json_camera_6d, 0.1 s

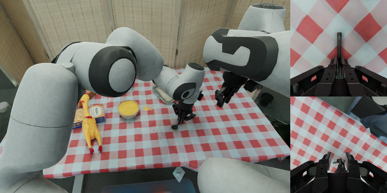R 293 16 637, 2 70 72, -82 42 -39, 30. L 191 123 905, -5 75 66, 74 47 -48, 6. Camera 762, -2 -70 -72
{"right": {"position": [0.293, 0.016, 0.637], "rotation": [0.573, 0.581, -0.579, -0.820, 0.422, -0.388], "gripper": 0.030}, "left": {"position": [0.191, 0.123, 0.905], "rotation": [0.672, -0.465, 0.577, 0.739, 0.470, -0.482], "gripper": 0.006}}

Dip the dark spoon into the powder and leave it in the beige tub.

{"right": {"position": [0.294, 0.016, 0.637], "rotation": [0.572, 0.581, -0.579, -0.820, 0.423, -0.386], "gripper": 0.030}, "left": {"position": [0.179, 0.093, 0.874], "rotation": [0.721, -0.432, 0.542, 0.693, 0.469, -0.548], "gripper": 0.000}}
